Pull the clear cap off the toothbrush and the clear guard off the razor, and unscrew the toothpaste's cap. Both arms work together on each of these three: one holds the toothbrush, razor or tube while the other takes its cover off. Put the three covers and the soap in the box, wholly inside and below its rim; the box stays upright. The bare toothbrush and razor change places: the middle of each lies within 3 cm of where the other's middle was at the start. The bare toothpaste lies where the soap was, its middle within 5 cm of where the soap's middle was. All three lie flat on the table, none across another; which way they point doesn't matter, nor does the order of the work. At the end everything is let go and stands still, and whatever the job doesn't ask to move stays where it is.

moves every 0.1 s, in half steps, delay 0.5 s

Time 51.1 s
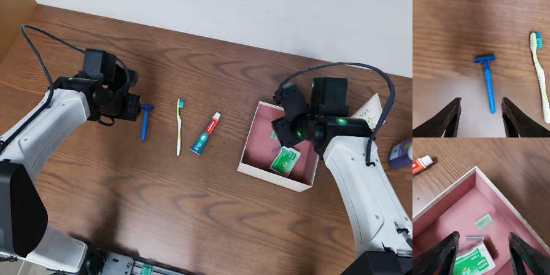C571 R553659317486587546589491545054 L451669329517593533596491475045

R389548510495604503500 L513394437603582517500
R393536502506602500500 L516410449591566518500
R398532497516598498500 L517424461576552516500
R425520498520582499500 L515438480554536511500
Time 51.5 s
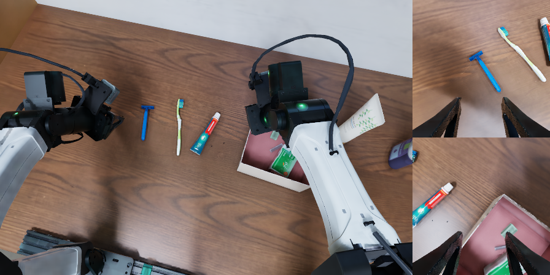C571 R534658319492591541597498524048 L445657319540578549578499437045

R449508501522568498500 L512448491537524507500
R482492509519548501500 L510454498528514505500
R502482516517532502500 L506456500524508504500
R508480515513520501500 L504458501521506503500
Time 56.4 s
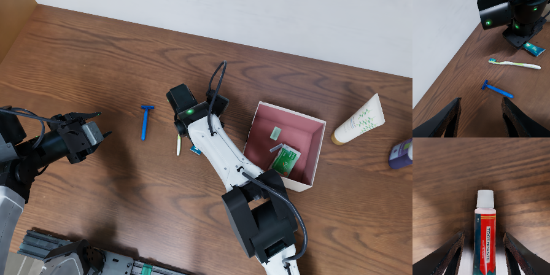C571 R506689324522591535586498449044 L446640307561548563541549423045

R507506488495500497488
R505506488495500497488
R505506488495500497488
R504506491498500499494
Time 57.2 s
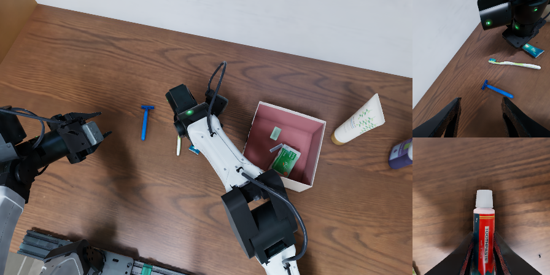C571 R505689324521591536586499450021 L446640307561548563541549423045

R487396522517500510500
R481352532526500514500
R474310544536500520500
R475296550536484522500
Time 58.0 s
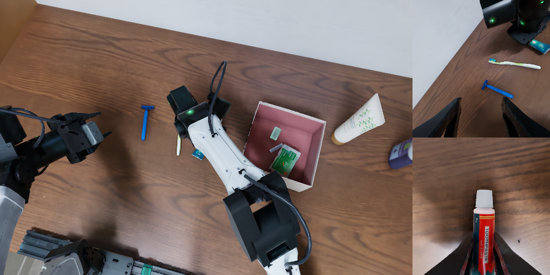C571 R508686319525592529586493450021 L446640307561548563541549423045

R504442476481372513500 L586494482512560505500
R495438466489360521500 L605492475519576503500
R487432466498354533500 L612486469527582501500
R482418463511354545500 L612480463534584497500
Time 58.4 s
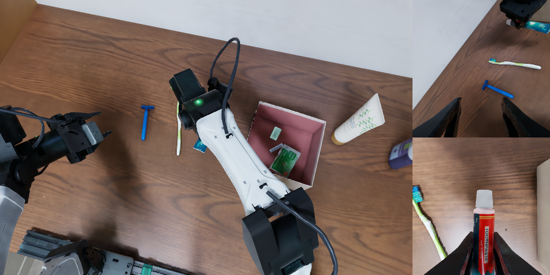C571 R508669320514593533594498465021 L446640308561547563541550424045

R481410466522354554500 L613476457537584493500
R477398467537358563500 L605480459541578492500
R476392469549364572500 L597486461543570489500
R475384473563374577500 L586502472548556494500
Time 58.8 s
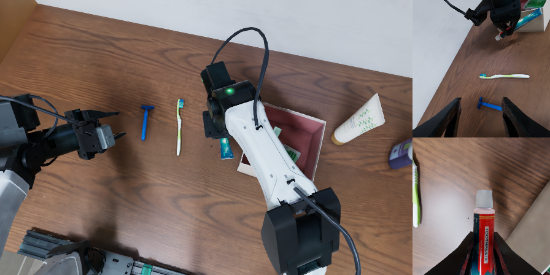C571 R514670312496599513598502521021 L458638306575547546517554417045

R474378478572384581500 L578514482548546496500
R475384490572410570500 L571524486547534498500
R473394501567432559500 L566538483540526502500
R475412508554458542500 L548546477524518504500
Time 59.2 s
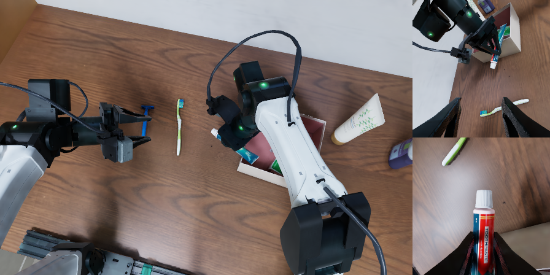C571 R517666303467594496562525574021 L475635301589540519486567427045

R478426512540476529500 L532548479512512505500
R483434515530488521500 L516544483503506505500
R487438516527494516500 L508542483495504505500
R489440515524498513500 L502542485491502506500
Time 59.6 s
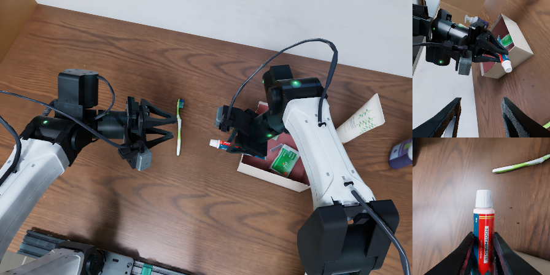C571 R517658298441580488510521597021 L488632301594533510473587459045

R491442515521498511500 L502540485491502504500
R493448514517500510500 L502538485491502504500
R495468514512500507500 L502538483491502504500
R497482513509500504500 L501530487493502504500
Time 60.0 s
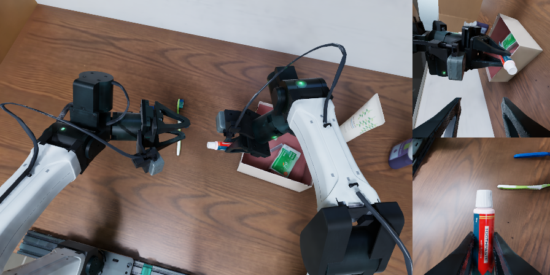C571 R515655297434574488495511599021 L494633300594532509471592472045

R499488511506500500500 L500520494
R500490506 L499510496
R499494504 L500504498
hold
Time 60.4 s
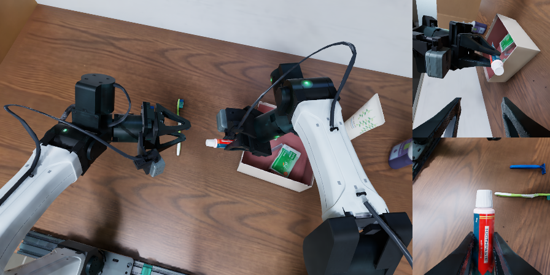C571 R514649297431572492494505600021 L494635299594533508471591471045

hold
hold
hold
L510504499504502501500
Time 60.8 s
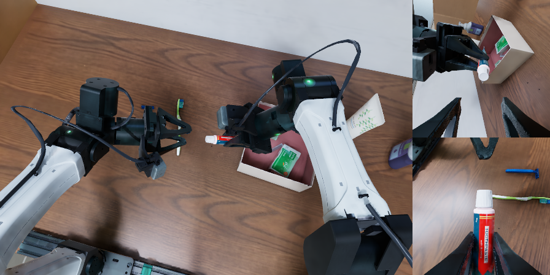C571 R514648299430571494493502600021 L494638299594534507469590469045

L518508499511504501500
L537514501523508502500
L550518504530508503500
L550520504526506504500
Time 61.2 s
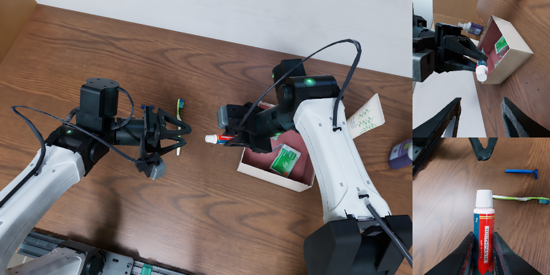C571 R514647299430571494493502600021 L494638298594535507469590469045

L545522505520502505500
L529516509511498503500
L519510510507498502500
L506506509
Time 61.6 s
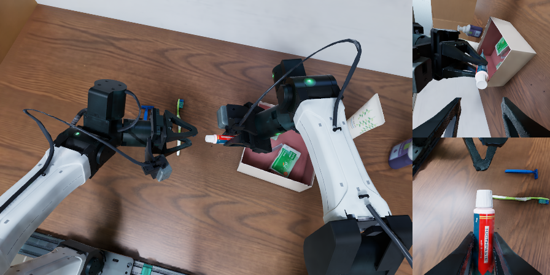C571 R514647299430571494493502600021 L499639298594534506468592478045

L504500507
L502496508
L501496506
L501494506
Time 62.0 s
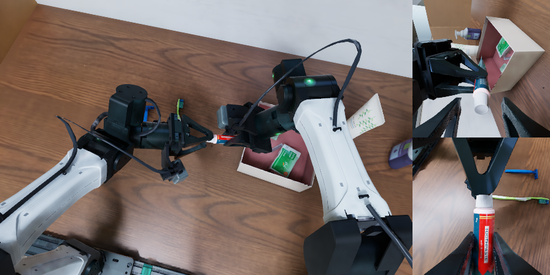C571 R514647299430571494493502600021 L506643297593535505466593488045

L501494506
L501496504
L501498504
hold
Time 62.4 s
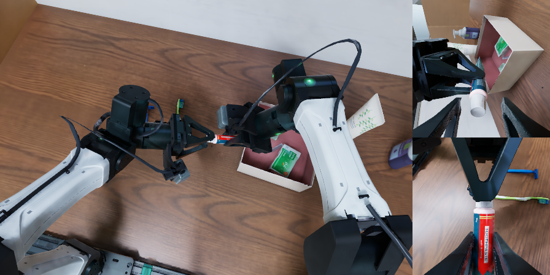C571 R514647299430571494493502600021 L506644298593536506465593488045

hold
hold
L500498500500498500494
L500498500500498500494
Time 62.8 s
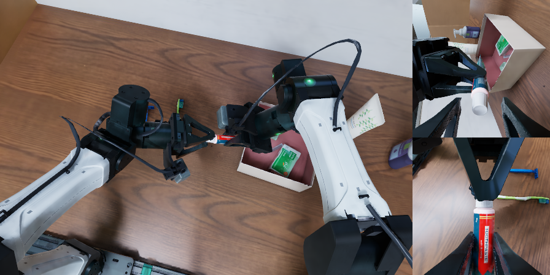C571 R514647299430571494493502600021 L507643298593535507465593490045

L500498500500500500488
L500498498500500500488
L500498498500500500488
L500498498500500500488
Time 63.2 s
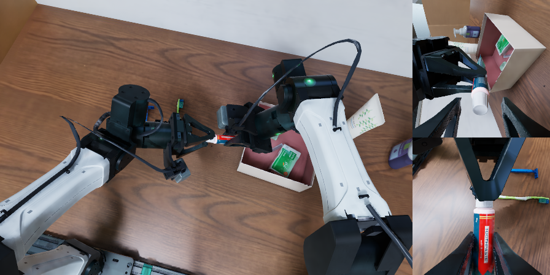C571 R514647299430571494494502600021 L507643298593535507465593489044

L500498500500500500488
L500498498500500500488
L500498498500500500490
L500498500500500500490
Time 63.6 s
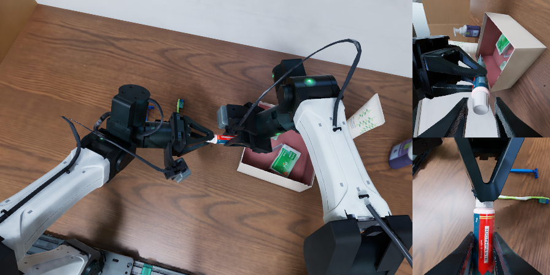C571 R514647299430571494494502600021 L507643299593535507465593489028

L500498500500500500494
L500498500500500500494
L500498500479492497494
L500498498458484496504
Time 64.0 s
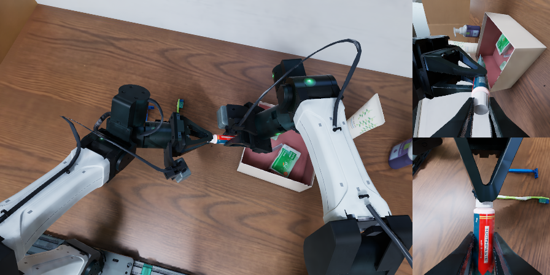C571 R514647299430571494494502600021 L507643299593535507465593489018

L498498499418470492500
L498498499386458490500
L498498499365450489500
L498498499354446488500
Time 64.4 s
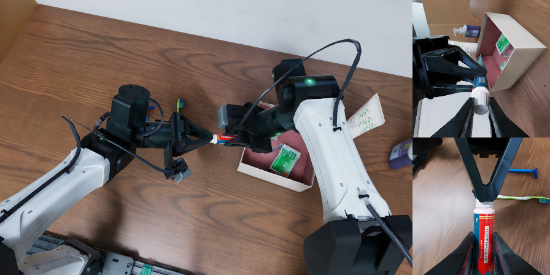C571 R514647299430571494494502600021 L507643299593536507465593488018

L498496500350444487500
L498496500346444486500
L498496499346444486500
L498496499346444486500
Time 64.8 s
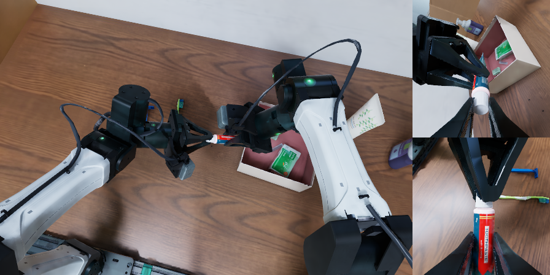C571 R514647299430572494494502600021 L507643298593536508473582450018

L500494498346444486500
L500494498345444484500
L500494498345444484500
R496498499 L500494498347444483500
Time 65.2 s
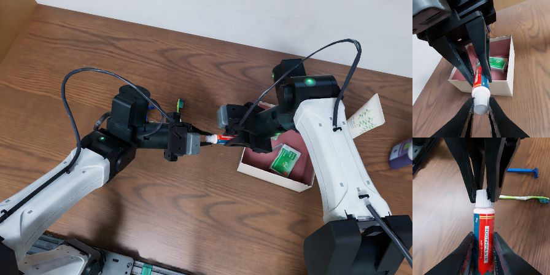C571 R514647299430572494494502600021 L507643298593536508497527404018

R496498499 L498494499348444485500
R496498499 L498494499348444485500
R496498499 L496496501348444485500
R496498499 L496496501348444485500
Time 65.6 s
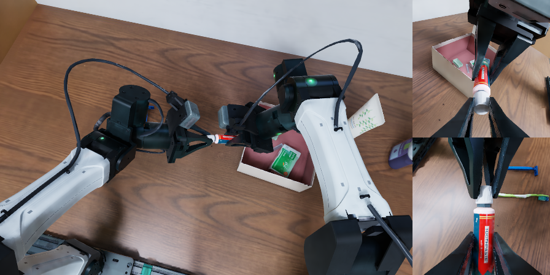C571 R515648299431572495494502600021 L507643298593537508525454415018

R496498499 L496496499348444485500
R496498499 L496498499346444486500
R493498498 L498498499367452488500
R493498498 L498500499390460491500
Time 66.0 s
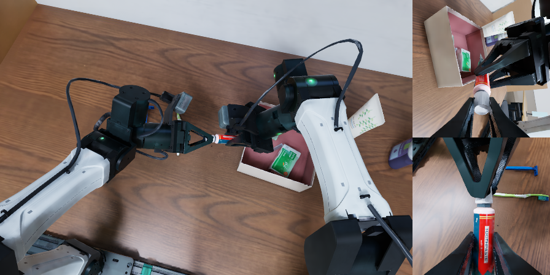C571 R515648299431572495494502600021 L507643298593537507537410478018

R500498498 L494498500428474494500
R506502499 L489498499458484496500
R519508503 L481496499479492499500
R530512505 L470492497489496499500
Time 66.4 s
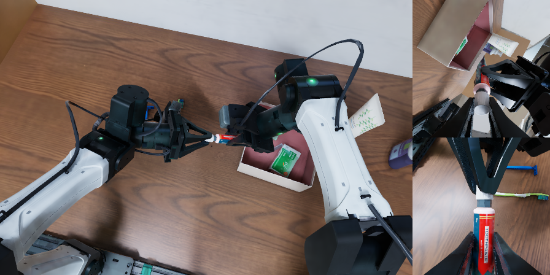C571 R515648299431572495495502600021 L506642298593536506527420554018

R538516505 L467492498
R547520507 L465490501
R547526507 L473486499
R541530506498500492500 L479482499509504496500
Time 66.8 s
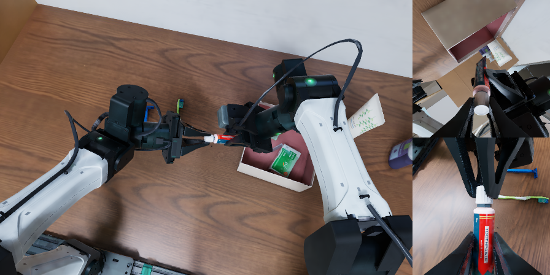C571 R514647299430571494494502600021 L506642298593535506516445582018

R530530505498500492500 L487484499509504496500
R526530506498500492500 L492486500510504498500
R524530506496500491500 L494488500508504498500
R524530506496502491500 L494488501508502498500
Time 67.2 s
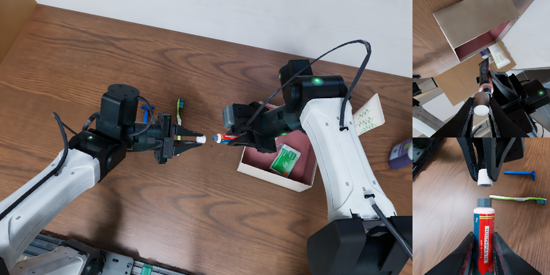C571 R517646299428569495494500600021 L501642298593537506514451586018

R526530506496502491500 L495486503509502496500
R526532506496502491500 L495486503509502496500
R522528505498502490500 L497490503507502496500
R517522502498500490500 L499492502506502499500
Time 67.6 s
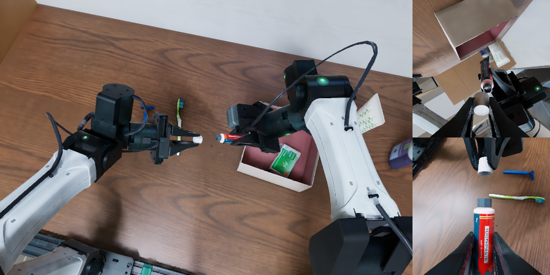C571 R518646299427568495493499600021 L500641297593537506514451586018

R510514499499500494500 L500496502
R506510500 L500496502
R504506499
hold
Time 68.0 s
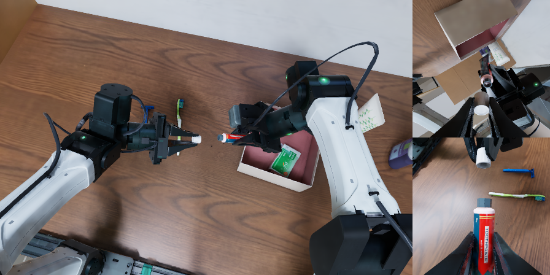C571 R519648299428569495494501600021 L499641297593536506514449585018

hold
hold
hold
hold
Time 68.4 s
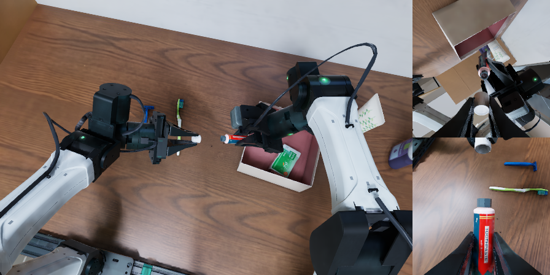C571 R521649300430571495494501600021 L499640297593535506515448584018

hold
hold
hold
hold
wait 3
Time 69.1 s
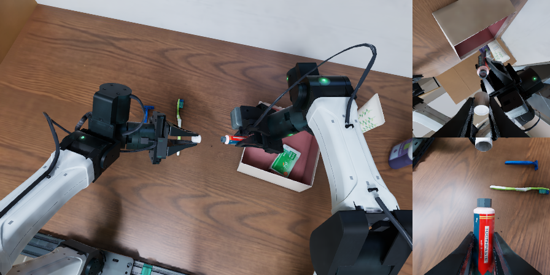C571 R521650299430571494494502600021 L499640297593535506515448584018

hold
hold
R519498501500502500500
R538498503501506498500
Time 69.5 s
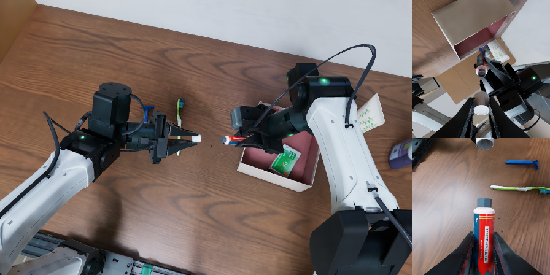C571 R521650299430571494494502600021 L499640297593535506515447584018

R583498502503520495500 L512502514510502506500
R616500493500530492500 L525502527521504511500
R643492480503544487500 L559512555550512525500
R652480474508550482500 L587530575570518538500
R650476456503558481500 L609544586589524550500
R647484446499562480500 L616550590603526554500
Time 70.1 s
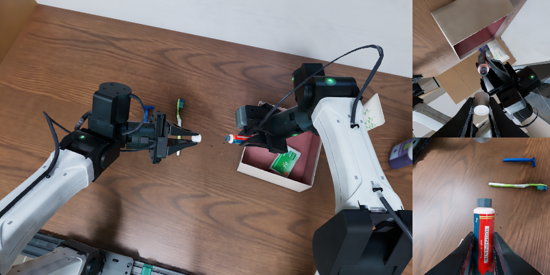C571 R525651300430571496497502600021 L499639297593535506515447584018

R642498441495564481500 L623556584610532559500
R640508444493566481500 L625562578613534564500
R640522464491566482500 L628568564614538568500
R641530487489566482500 L630568556615542572500
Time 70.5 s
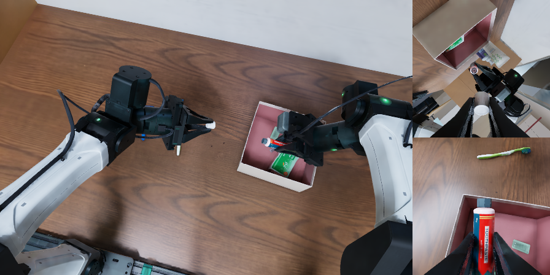C571 R549653297434574513522502598021 L510637306590543509526431567018

R645538502487566483500 L630572539614544574500
R648546508488568485500 L631574527615546578500
R653558502487572489500 L618580509609544578500
R656562495485574491500 L605586498602542577500
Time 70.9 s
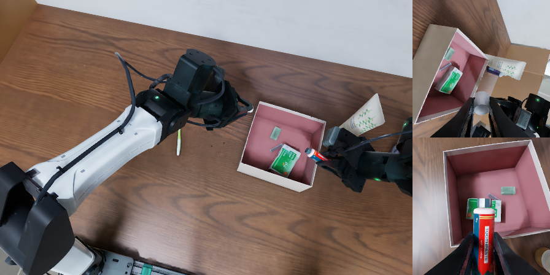C571 R574654288449579534554498584021 L532642317580557519554418518018

R646564483484572496500 L566602500576530570500
R639566479487568497500 L536614503552520559500
R604582478482554503500 L506628507528510546500
R568598476480540509500 L489634513512504538500
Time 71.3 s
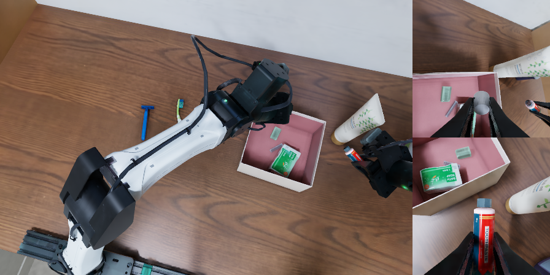C571 R599659290473583549578490561021 L557648319568565534573444460018

R531598484479524514500 L484634508502500532500
R514586488481514513500 L484630502499500527500
R509554494487510507500 L485610500497498521500
R513528501492506502500 L487590497498498517500
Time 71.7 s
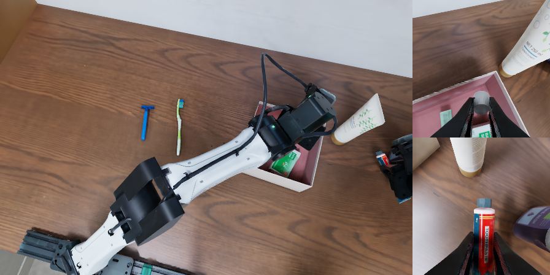C571 R622670288493586551594489532021 L571660315557568546572485432018

R516506504498506499500 L489564499501498512500
R516500506497506497500 L492548500502498510500
R516500506497506497500 L492542500502500510500
R516500506497504497500 L492542500502500510500
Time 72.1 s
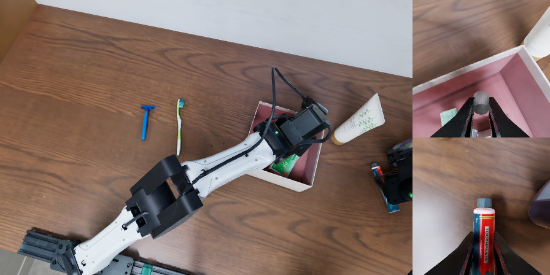C571 R625687284490590542598501522021 L569677316548575545572495431018

R516500506497504497500 L494542500502500510500
R516500506497504497500 L494542500500498508500
R514500505 L494538500500498508500
R509500502 L497524497
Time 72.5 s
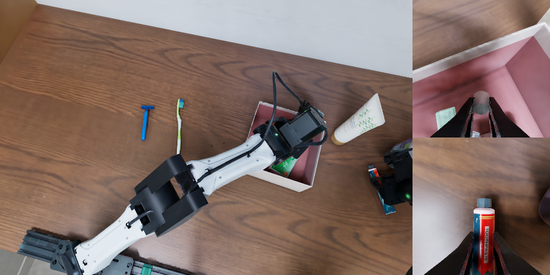C571 R624689283489591540598503521021 L569681316546577545573497431018

R504500501 L500508498
hold
hold
L502496500
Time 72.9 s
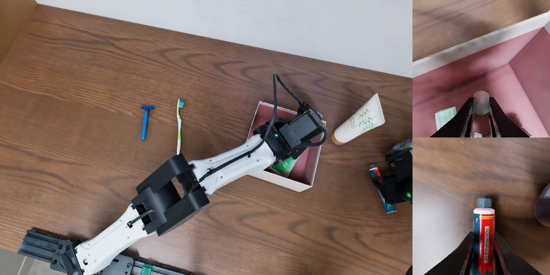C571 R625689284490591540598502520021 L568684316544578545573499431018

L502496500
L502496500
hold
hold
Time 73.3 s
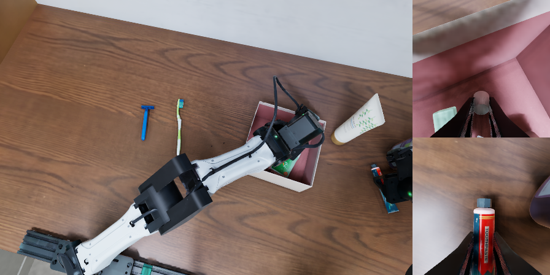C571 R626689284491591539598501519021 L567687316542579546573500432018

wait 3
R500498500502500500516 L502496501501500498516
R500498500502500500516 L502494501501500498516
R501484504503500497510 L502474501503500495510
R504470507507500494500 L504458501502500493500
R511432512513500486500 L509408504509500485500
R517396516519500479500 L514356507513500478500
R519362520524500473500 L503308503516502473500
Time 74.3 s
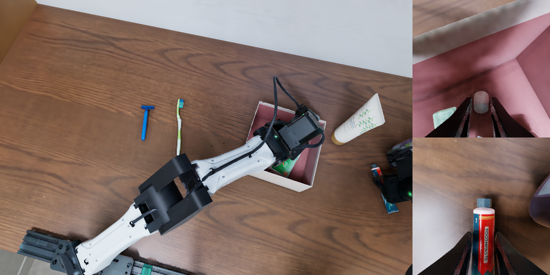C571 R627689284491592539598501519032 L567686317542578546573500432027

R517350518528500470500 L491284496517502471500
R511378512523500478500 L454302473513506478500
R506408507518500483500 L421340450507510488500
R501442504512500489500 L394386432503512497500
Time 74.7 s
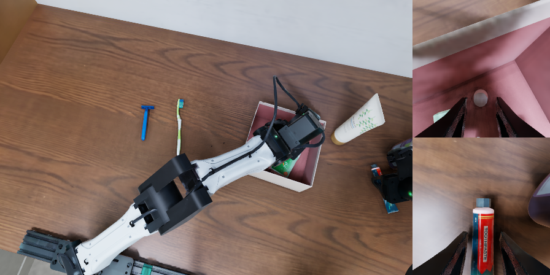C571 R627687284493591540598500519037 L568684317543577546573500432032

R499460502509498494500 L381408423502514500500
R499466502507498494500 L370426418502516501500
R499468502507498494500 L363436415502516500500
R499466502507498494500 L358458412502516500500
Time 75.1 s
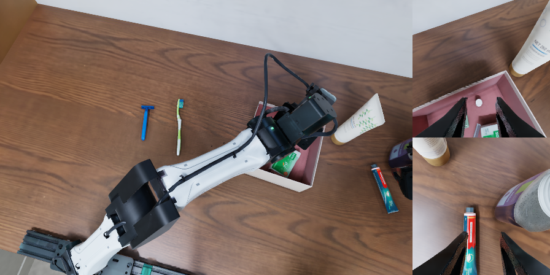C571 R630669287504587549597485518037 L566653316554566552573496431032

R499466502507498494500 L355478409500516500500
R497470503507498496500 L356504407500516502500
R497480503 L358522404500516502500
R496494501 L360548406500516502500
